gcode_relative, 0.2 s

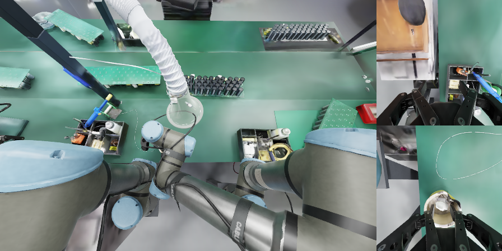R 285 127 76, 0 0 -100, 100 0 0, 46. L 216 693 249, 0 0 -100, 100 -1 0, 87. Camera 163 10 789, 33 -1 -94, -1 -100 1

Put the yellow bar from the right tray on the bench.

T1 G91 G1 X0.4 Y-0.1 Z12.0 A0.0 B0.0 C0.0 S45.3
T2 G91 G1 X0.0 Y0.0 Z0.0 A0.0 B0.0 C0.0 S87.6
